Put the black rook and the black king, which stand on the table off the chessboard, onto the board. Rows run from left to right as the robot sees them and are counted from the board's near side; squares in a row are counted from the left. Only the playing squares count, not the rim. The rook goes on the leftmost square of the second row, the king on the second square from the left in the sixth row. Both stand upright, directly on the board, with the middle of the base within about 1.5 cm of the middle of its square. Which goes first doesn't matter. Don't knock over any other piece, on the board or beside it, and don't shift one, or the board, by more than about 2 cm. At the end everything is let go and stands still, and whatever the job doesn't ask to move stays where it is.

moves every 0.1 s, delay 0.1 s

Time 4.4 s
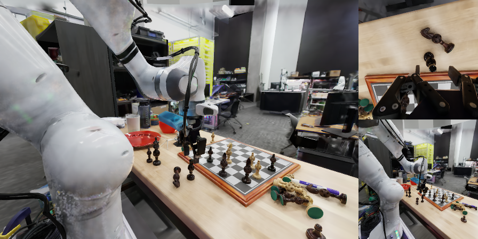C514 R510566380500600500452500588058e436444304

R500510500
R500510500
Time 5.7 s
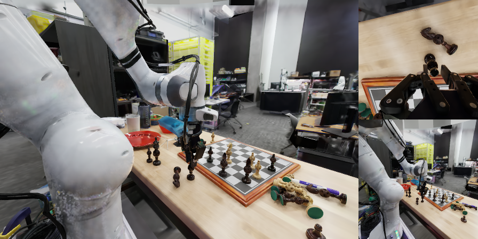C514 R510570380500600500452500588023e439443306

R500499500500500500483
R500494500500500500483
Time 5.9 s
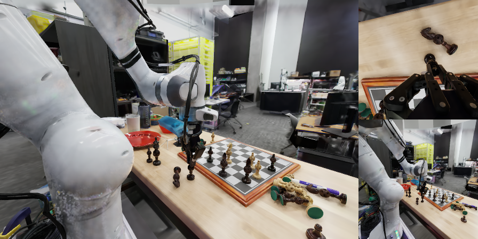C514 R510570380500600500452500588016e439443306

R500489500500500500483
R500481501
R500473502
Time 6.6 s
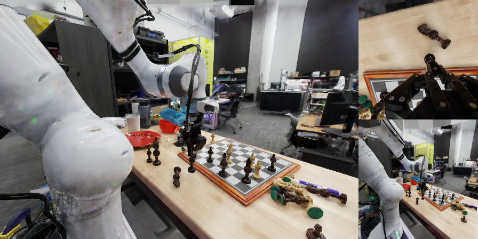C514 R511563384500600501452500588016e437444305

R510480541
R513489545
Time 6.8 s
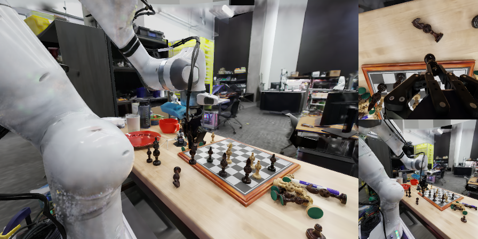C514 R512558389502600502452499588016e438443306

R515495548498501503490
R516499548497501503490
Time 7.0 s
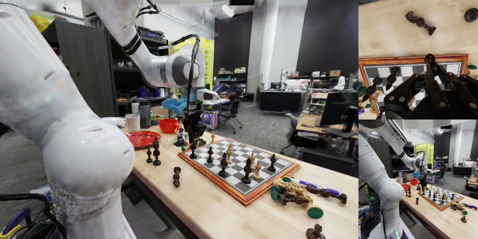C514 R513556395503600502452499588016e441442309

R517504549497501503490
R518507549497500503490
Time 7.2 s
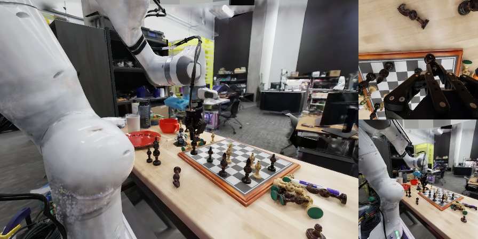C514 R514555402502600502452499588016e445441314

R518509546498500502490
R517507534
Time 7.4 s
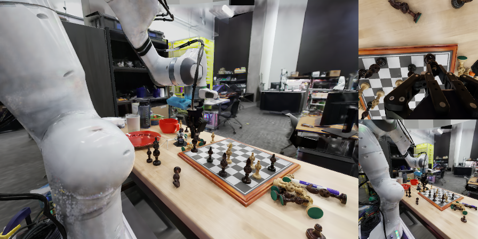C514 R516556409500600502452499588016e450441320

R516506529
R516505524
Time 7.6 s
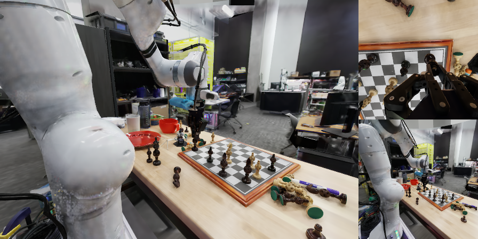C514 R517558414499600502452498588016e454441324

R515503522
R515503520
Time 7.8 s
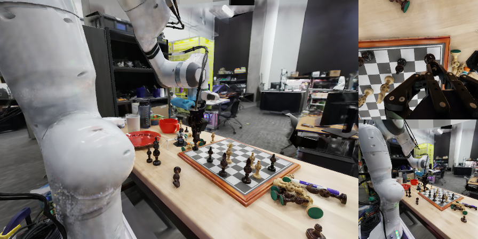C514 R518558417498600502452497588016e457441327

R514503517497500498490
R514503514497500498490
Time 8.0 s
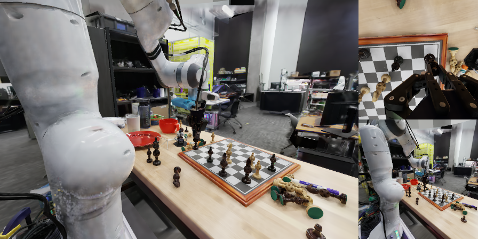C514 R518559420498600502452497588016e459442329

R513502512498500498490
R513502511
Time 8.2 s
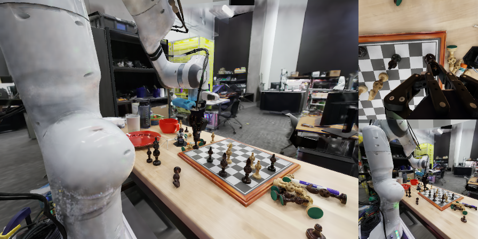C514 R519559422498600502452497588016e460442331

R513502510498500498490
R513501510498500498490
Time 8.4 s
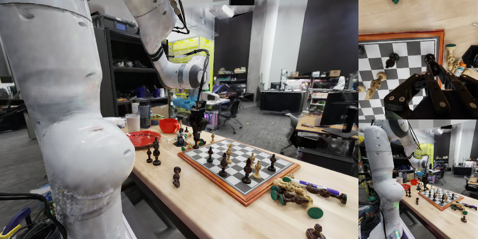C514 R519560424498600502453497588016e461442332

R512501507498500498490
R511501505498500498490
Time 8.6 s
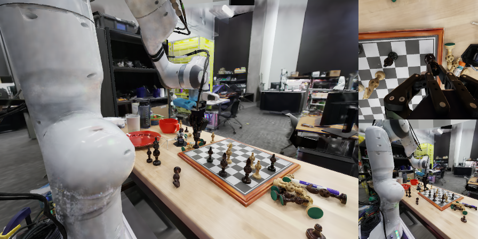C514 R520560425498600502453497588016e462443333

R511501502497500498490
R510500501497500497490
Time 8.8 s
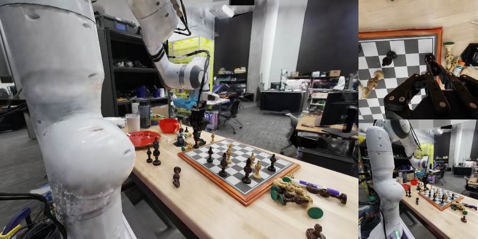C514 R520560425498600502453497588016e462443333

R510500501498500498490
R510499501498499498490
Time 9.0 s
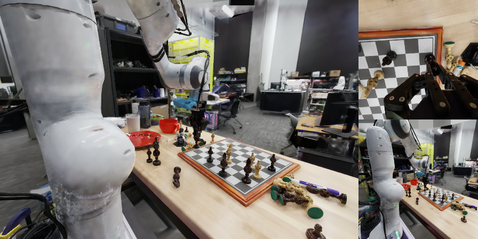C514 R520560426498600502453498588016e463443333

R508500500
R506500499
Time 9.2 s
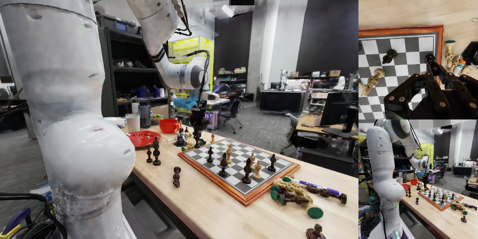C514 R521560426499600501452498588016e463443334

R504501498
R503500498
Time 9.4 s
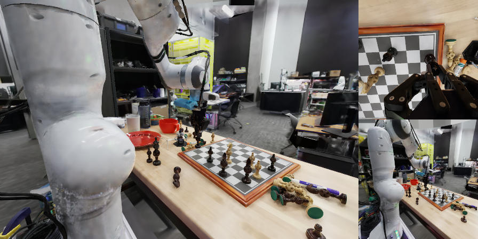C514 R522560426500600501452499588016e464443334

R502499498
R501499498
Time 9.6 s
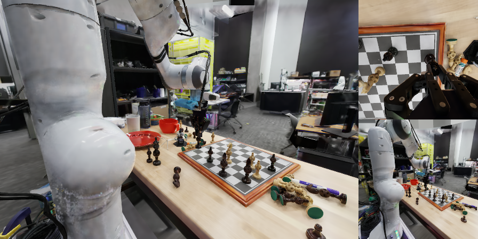C514 R522560426500600500452500588016e464443335

hold
hold
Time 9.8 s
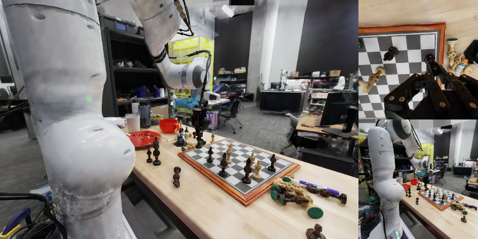C514 R523560426500600500452500588016e464443335

hold
R499504498
R498507497
R498508497
R498510496
R498512497
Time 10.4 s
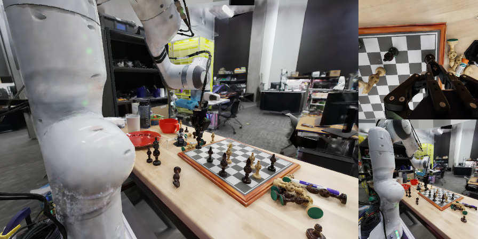C514 R523561426499600500452500588016e464443335

R499513497
R499514497
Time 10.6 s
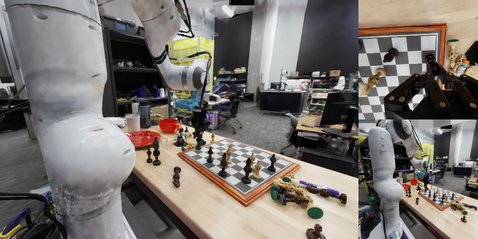C514 R522562426499600499452500588016e465443335

R499514497
R499512497
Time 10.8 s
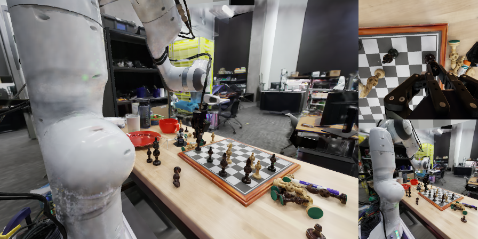C514 R522563425499600499452500588016e465444336

R499508498
R499506498
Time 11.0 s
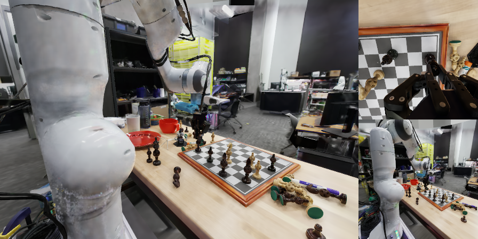C514 R522564425499600499452500588016e466444336

R499504498
R499504498
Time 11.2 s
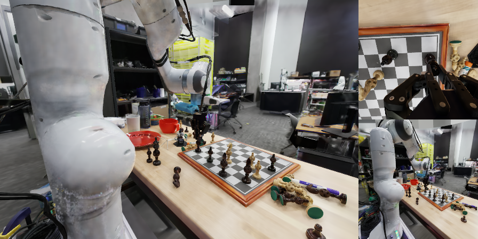C514 R522565425499600499452500588016e466444336

R499504498
R499503497
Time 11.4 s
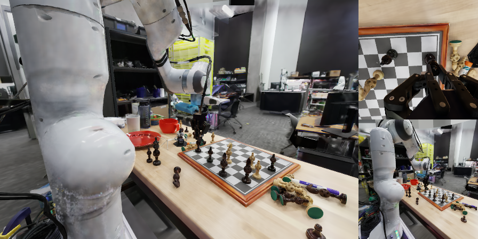C514 R522565425499600499452500588016e466444336

R499502497
R499502497
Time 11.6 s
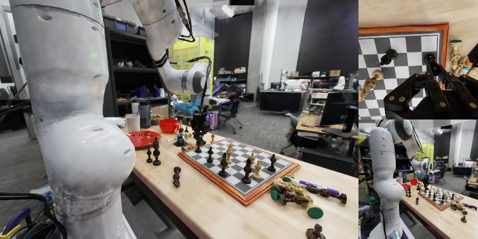C514 R522565426499600500452500588016e466444336

R498501497
R498501497
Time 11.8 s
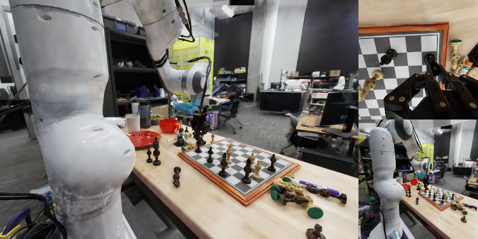C514 R523565426500600500452500588016e466444336

R498501497
R498501497
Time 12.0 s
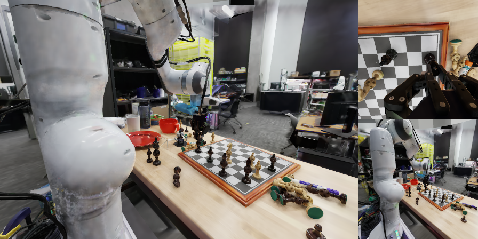C514 R523565426500600501452499588016e466444336

R498501497
R498501497
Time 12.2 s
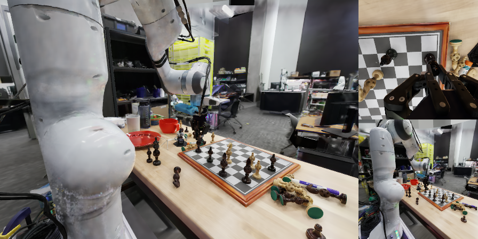C514 R523565425500600501452499588016e465444336

R498501497
R498501497
R498501497499500500540
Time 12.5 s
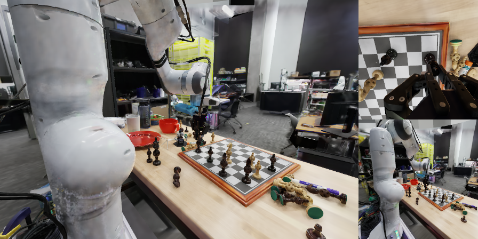C514 R523565425500600501452499588016e465444336

R498501498499500500540
R499501498499500500540
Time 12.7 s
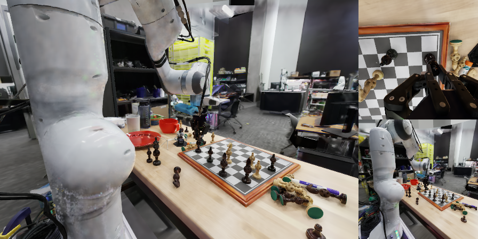C514 R522566425500600501452500588020e465444336

R501498501500501500533
R504486507501501499523
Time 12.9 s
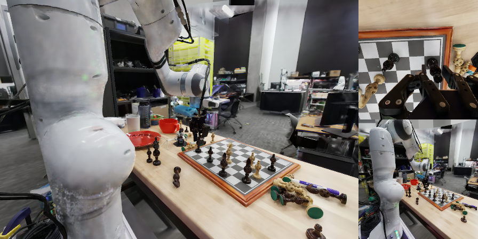C514 R521568423499600499452501588041e465444336

R504478508501501499511
R501468507
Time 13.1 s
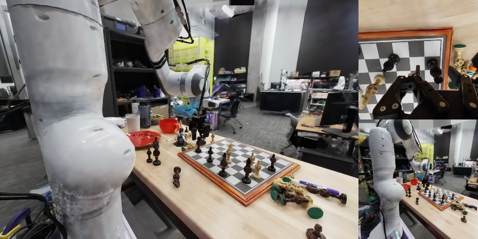C514 R521567423499600499452501588057e465444336

R498462505
R484458500
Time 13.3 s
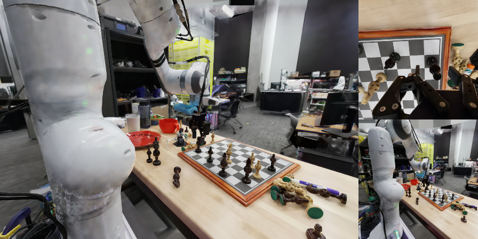C514 R521564423500600499452501588058e464443334

R471458496
R459465492
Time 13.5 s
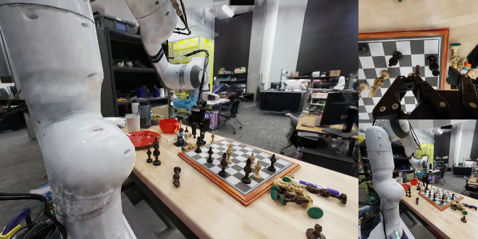C514 R520559422501600498452502588058e461442332

R451473489
R449480485503501501500
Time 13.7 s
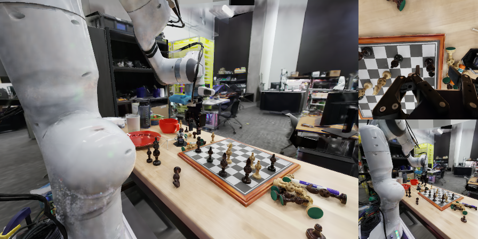C514 R515554421501600497452503588058e457442328

R449485484503501502500
R449486483503501502500
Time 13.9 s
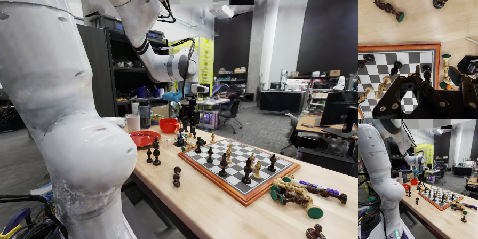C514 R508552419501600498452503588058e452441323

R450486484503501502500
R449485484503501501500
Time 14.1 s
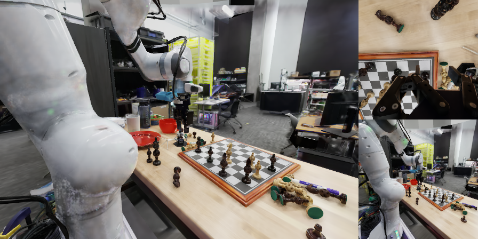C514 R501551416501600498452503588058e447441319

R449485485503500501500
R452485486503500501500
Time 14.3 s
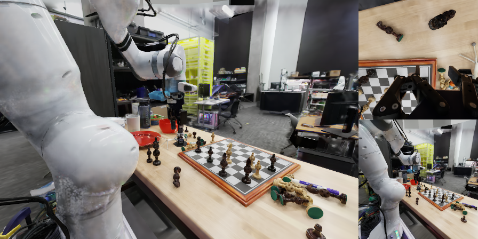C514 R494550413501600497452503588058e443442314

R463486490503501501500
R468487492503501502500
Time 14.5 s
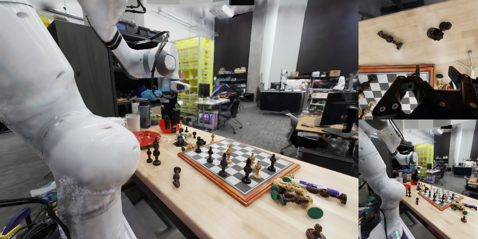C514 R488549411502600497452503588058e440443309

R472488495503501502500
R473489497503500503500
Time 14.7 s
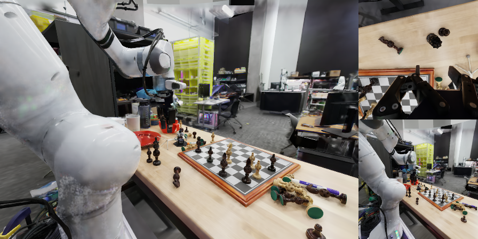C514 R484548409502600497452503588058e437444306

R475490498503500502500
R477490499503500502500
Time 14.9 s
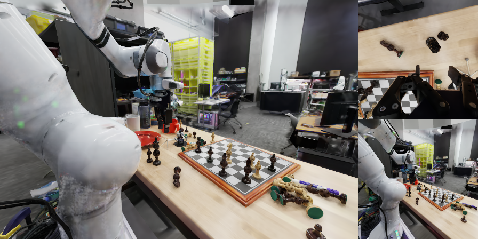C514 R481548407502600497452503588058e436444303

R479490500503501502500
R481490501503501503500
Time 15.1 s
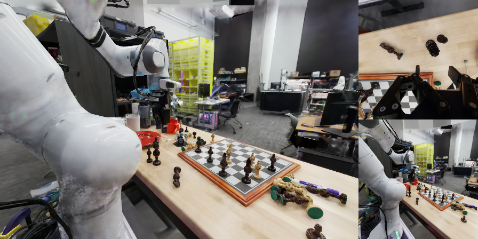C514 R479547407502600497452504588058e435445302

R482490501503500503500
R482490501503500503500
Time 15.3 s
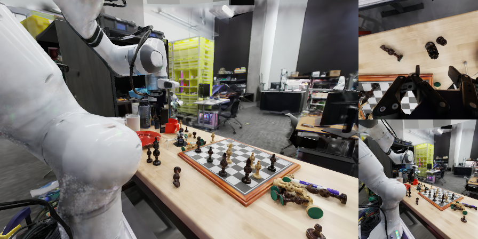C514 R478547406502600497452503588058e434445301

R482490502503500502500
R484491503503500502500
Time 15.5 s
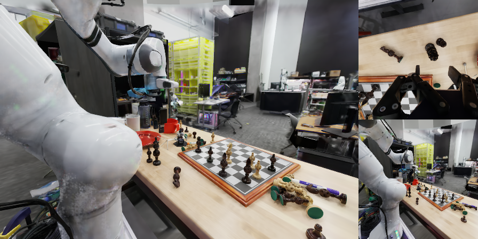C514 R477547405502600497452503588058e433446300

R486491504503500502500
R488491504503500503500
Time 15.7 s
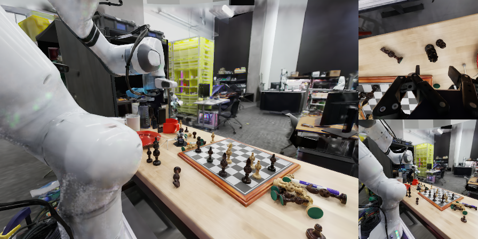C514 R476547405502600497452504588058e433446299

R489491504503500503500
R490492505503500503500
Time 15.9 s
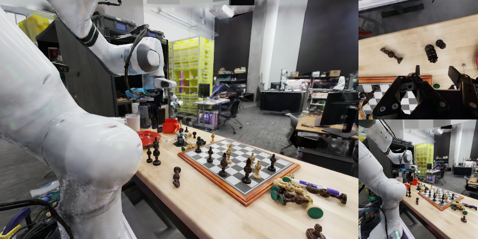C514 R475547405502600497452504588058e433446299

R490492505503500503500
R492492504503500502500
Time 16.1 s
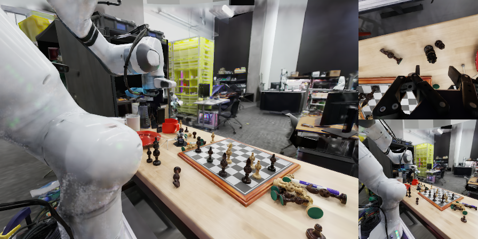C514 R475546405501600498453502588058e433446298

R495494503
R498496502
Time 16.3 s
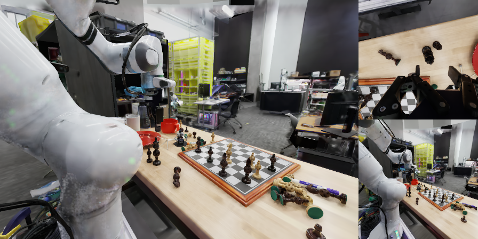C514 R473545406501600499453501588058e432446297

hold
hold
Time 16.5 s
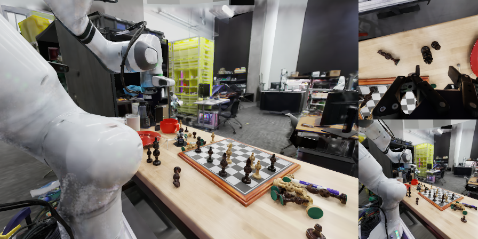C514 R473544406500600500453500588058e432447296

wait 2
R501512499
R502522498
R502534499
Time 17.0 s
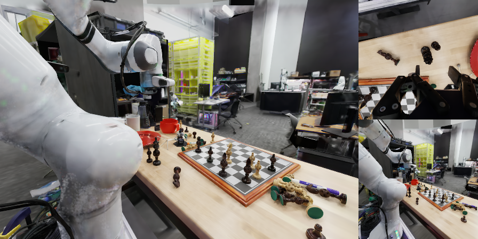C514 R473545406500600500453500588058e432447296

R503539501
R501539503
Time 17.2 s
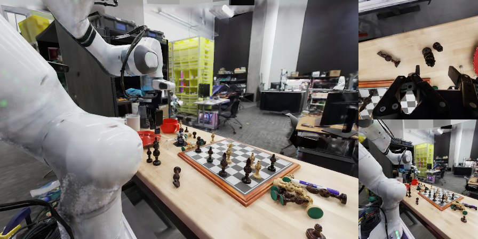C514 R473549405500600500453500588058e432447297

R501529504
R500525506
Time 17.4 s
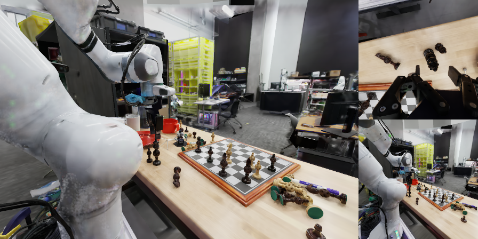C514 R473554404501600500453500588058e433446298

R500521507
R500520507
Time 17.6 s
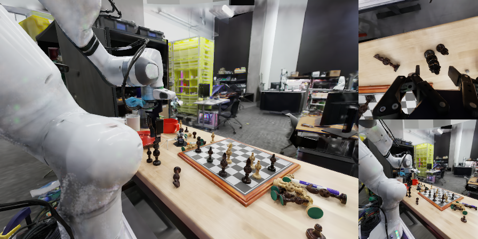C514 R473557404500600500453500588058e433446300

R500519506
R500518506
